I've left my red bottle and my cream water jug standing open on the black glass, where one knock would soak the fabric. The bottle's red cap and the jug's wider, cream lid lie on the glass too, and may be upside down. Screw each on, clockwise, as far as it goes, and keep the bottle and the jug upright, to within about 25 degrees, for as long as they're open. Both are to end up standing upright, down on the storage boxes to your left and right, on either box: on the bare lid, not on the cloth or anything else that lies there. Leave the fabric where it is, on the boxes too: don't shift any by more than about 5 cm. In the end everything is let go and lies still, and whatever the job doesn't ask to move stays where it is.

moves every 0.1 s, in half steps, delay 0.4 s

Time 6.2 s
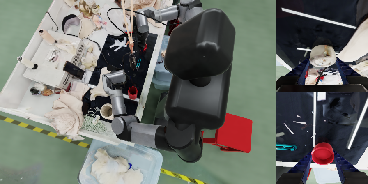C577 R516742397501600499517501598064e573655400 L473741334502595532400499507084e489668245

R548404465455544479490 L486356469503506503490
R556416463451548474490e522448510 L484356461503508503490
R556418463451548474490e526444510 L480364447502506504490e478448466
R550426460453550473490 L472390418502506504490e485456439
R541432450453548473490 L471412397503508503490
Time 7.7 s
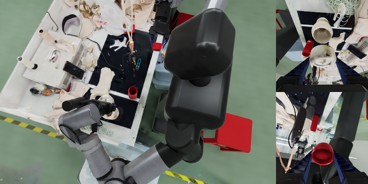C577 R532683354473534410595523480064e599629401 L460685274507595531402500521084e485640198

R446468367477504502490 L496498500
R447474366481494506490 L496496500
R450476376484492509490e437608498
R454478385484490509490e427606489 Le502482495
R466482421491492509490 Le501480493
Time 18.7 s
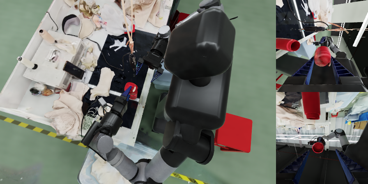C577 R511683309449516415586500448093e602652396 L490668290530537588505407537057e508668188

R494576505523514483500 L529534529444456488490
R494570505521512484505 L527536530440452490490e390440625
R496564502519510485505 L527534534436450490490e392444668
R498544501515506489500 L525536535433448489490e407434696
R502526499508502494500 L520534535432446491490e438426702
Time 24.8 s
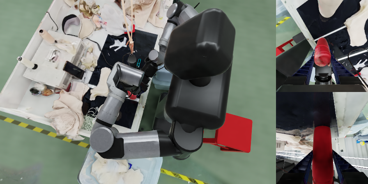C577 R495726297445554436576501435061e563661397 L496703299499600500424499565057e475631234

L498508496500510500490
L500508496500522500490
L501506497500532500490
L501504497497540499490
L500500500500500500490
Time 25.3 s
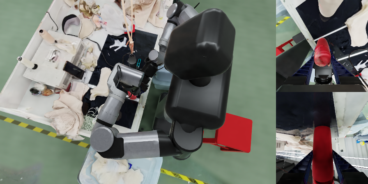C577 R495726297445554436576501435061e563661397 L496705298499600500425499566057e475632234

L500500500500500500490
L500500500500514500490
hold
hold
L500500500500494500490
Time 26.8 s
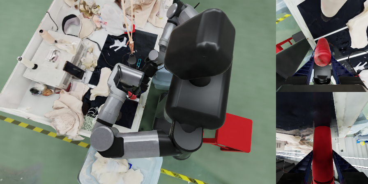C577 R495726297445554436576501435061e563661397 L496705299500600500420500560056e475633234

L500500500500500500509
hold
hold
hold
L499502498
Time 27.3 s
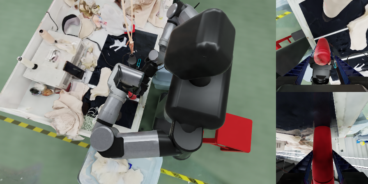C577 R495726297445554436576501435061e563661397 L496705299500600500417500556091e475633234

L498504496
L498504496
L498504496
L499502498500500500460
L500502500500500500460
L500500500500500500460
L500500500500500500460
L500500500500500500460
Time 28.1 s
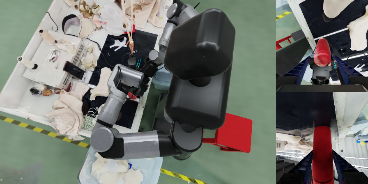C577 R495726297445554436576501435061e563661397 L496706298500600500417500556076e475633234

L500500500500500500460
L500500500500500500460
hold
hold
hold
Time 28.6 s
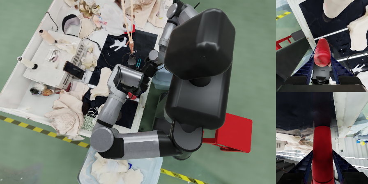C577 R495726297445554436576501435061e563661397 L496706298500600500417500556056e475633234

hold
hold
L500504500
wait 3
L500506500500512500490
L500506500500522500490
L500506500500532500490
L500502500498540501490
L500502500498550501490
L500504500499544498490
L502508499499542498490
L502506499500542500490
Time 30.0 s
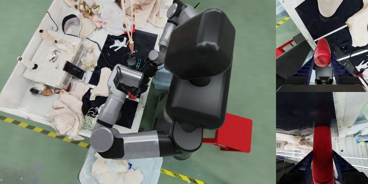C577 R495726297445554436576501435061e563661397 L496706298500600500429500570056e475633234

L502504499500542500490
L501504497497542499490
L501504497497540499490
L501504497499540498490
L501504497499542498490
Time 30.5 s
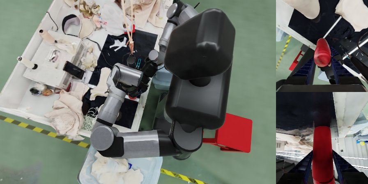C577 R495727297445554436576501435061e563661397 L495706298500600501465499594056e475633235

L501504497498542501490
L503502497498542501490
L503502497497542499490
L503502497497542499490
L503504497497542499490
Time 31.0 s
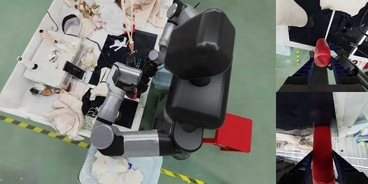C577 R495727297445554436576501435061e563661397 L495706298500600501506499600056e475633236

L503504497498542501490
L502504495498542501490
L502502495497544499490
L500500500500500500490
L500500500500500500490
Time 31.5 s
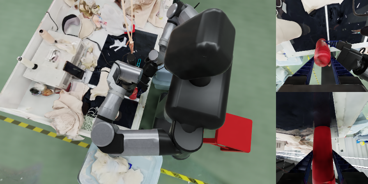C577 R495726297445554436576501435061e563661397 L495706298500600501545499589056e475632238

L500500500500514500490
L500498500
hold
hold
L500498500500506500490
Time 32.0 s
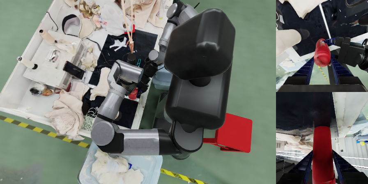C577 R495727297445554436576501435061e563661397 L495706298500600501562499579056e475632238

L500502500500512500490
L500500500500500500490
L500500500500500500490
hold
hold
hold
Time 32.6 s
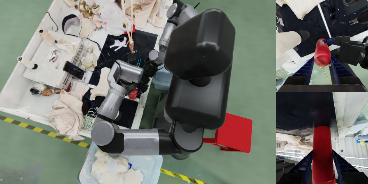C577 R495727297445554436576501435061e563661397 L495706298500600501565499576056e475632238

R502498499500500500540
R502498499500500500540
R500500500500500500535
R500500500500500500515
hold
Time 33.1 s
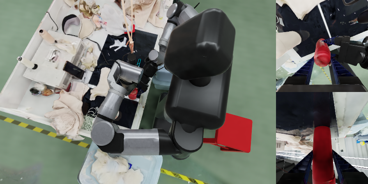C577 R495726297445554436576501435064e563661397 L495706298500600501565499576056e475632238

hold
hold
hold
R509492511
R518482520
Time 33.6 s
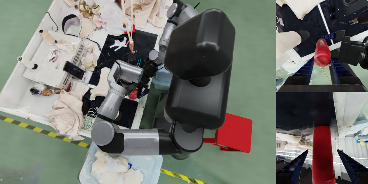C577 R495726297445554436576501435102e564660397 L495706298500600501565499576056e475632238

R535466539 L500492500
R547452551 L500482500
R548454553 L498466501
R544456548 L497456503e502460504
R531470534 L497466503e502462504
R520482519 L495478502499500503490
R510490507 L498490501
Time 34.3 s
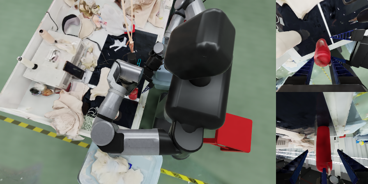C577 R502719307445554436576501435102e573651402 L496704298501600500565499576056e475631239

R503496503 L497496503
hold
hold
hold
hold
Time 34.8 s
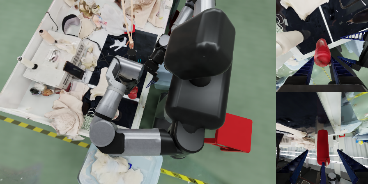C577 R508713313445554436576501435102e584642404 L495698298500600500565500576056e476625239

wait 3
L500498485500494500490
L498498468499490498490
L497498427498478496490
L497498396498468495490
L495500375497464493490
L497498367498460495490
L497498363496458495490
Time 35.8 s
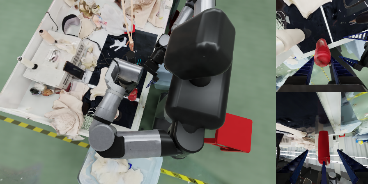C577 R508713313445554436576501435102e584642404 L494698293500600500560500580056e476624233

L499498364497458493490
R488502488 L499500362498458495490
R478502477500504500500 L499500364498458496490
R459502457499508503500 L506502363501458497490
R444502440499510503500 L506502363501458497490
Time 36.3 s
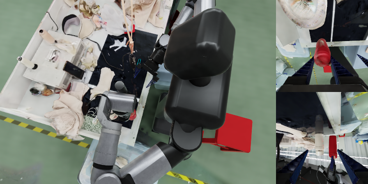C577 R508713313445554436576501435102e583643404 L492697260505600498527500596056e485619199

R439502433499508503500 L517502360501458497490
R439504433498508501500 L523502362502458499490
R438504436498510501500 L540518370500460500490
R438504436499508503500 L554532378498462501490e596432522
R438506436499508503500 L577556399496468502490e564442530
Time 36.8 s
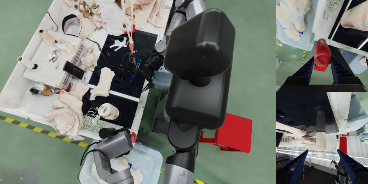C577 R498713303440553440572501430102e570651401 L492696224508600502489499599056e516605173

R436506437501508502500 L591574415495472502490
R441504443501508502500 L601582432496476500490
R445502448501506502500 L599582433496478502490
R462504465e449504462 L588586447498482501490
R473502479501504502500e461494476 L577590456497484499490
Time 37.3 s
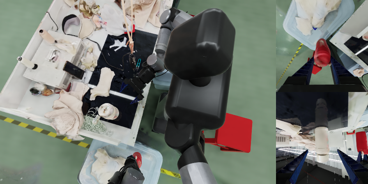C577 R482714286435551444566500424102e552666390 L503705193502600503459498591056e542590174

R488504492 L551582477499492498490e435546479
R498502496 L534572489e440552479
L519550498
L514530496
Re487488501 L506512499
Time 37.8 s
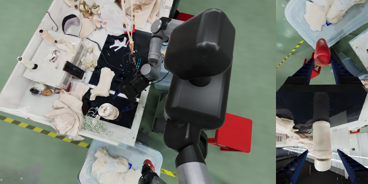C577 R472715276432550447562501421102e540670379 L522727179498600500445499584056e539593172

Re489490501 L508502498
L505500498
L505500498
L506500499
L504500500
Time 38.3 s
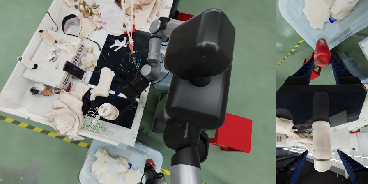C577 R472715276432550447562501421102e538670379 L525737178499600500445499584056e530601169

hold
hold
hold
L503502501
L503506501
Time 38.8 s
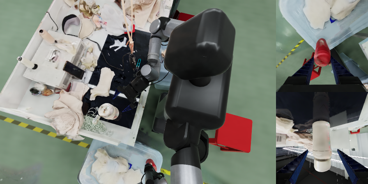C577 R472715276432551447562501421102e538669379 L526737178500600500445500583056e530601169

L503508501
L499508498
L501508497
L501508497
L501508497
L499508498
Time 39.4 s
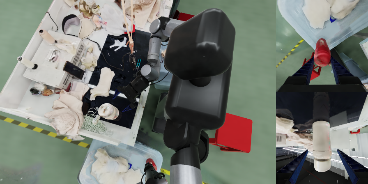C577 R472715276432551447562501421102e538669379 L526738178500600500445500583056e529602169

L500500500
L500500500
L500500500
L500498500
hold
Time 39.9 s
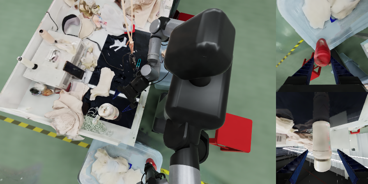C577 R472715276432551447562501421102e538669379 L526739178500600500445500583056e528603169

hold
hold
hold
L500498500500500500540
L500498500500500500540
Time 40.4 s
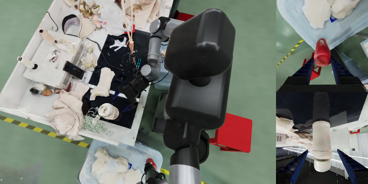C577 R472715276432551447562501421102e538669379 L526739178500600500445500583056e528603169

L500500500500500500540
L500500500500500500520
L500500500500500500505
hold
hold
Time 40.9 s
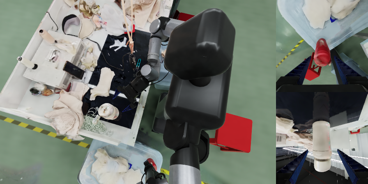C577 R472715276432551447562501421102e538669379 L526739178500600500445500583090e528603169

hold
L500482500
L500466500
L495434502500498500500
L489408505500496500500
R486512493e482492490 L444416517493486503500
R472522486e474494481 L405434528487476506500
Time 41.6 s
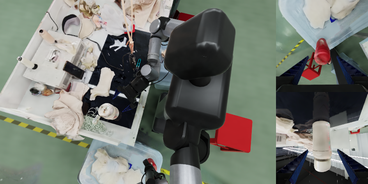C577 R472715276432551447562501421102e538669378 L526736178500600500445500583102e529599171

R464526479 L377448543486472508500e468466545
R462530475 L369456545486470508500e463488526
R463528473 L376456556491468509500
R461524472 L372452563493464514500
R464520475 L391444583500460515500
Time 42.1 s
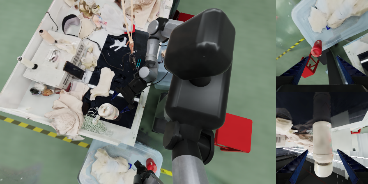C577 R468718274432551447562501421102e535669376 L512717182498600494432503573102e528583182

R470520478 L408438601508456518500
R480514485 L433436614517454523500
R487506491 L454434620522454525500
R493500494498500501460e487490495 L471436625523460520500
R497498497498500501460e488488499 L476436630524462518500
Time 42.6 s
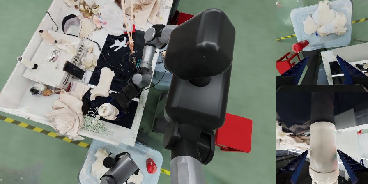C577 R459725267432551447562501421102e530672367 L483704200493599486409499542102e522583184

R497498499501498502460 L482442629517484499500
R498498501500500500460 L485448630512506483500e430506539
R498498501500500500460 L475452639509524467500e403496586
L475456639503540454500
L444496609498514477500
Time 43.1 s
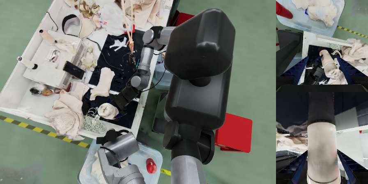C577 R457727266432550447562501422096e528671364 L473687232480598500402480501102e520580189

L421534578492484502500
L441536540492480506500
Re488488499 L458526519495484509500
Re488488499 L480514505498490505500
L494504501
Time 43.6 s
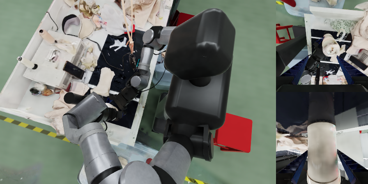C577 R457727266432550447562501422096e528671364 L465681263504600503401504515102e500580212

hold
hold
hold
hold
hold
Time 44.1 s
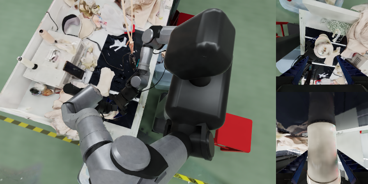C577 R457727266432551447562501422096e527670364 L458685267500600500400500505102e495581222

L497516497
L493530494
L496542491
L499546494
L505544496
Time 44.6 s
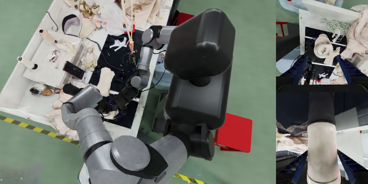C577 R457727266432551447562501422096e527670364 L458686267500600501400500505102e495582223

L505538498
L504526498
L503518497e490514492
L501508497498500501460e493510490
L504502500500500500460
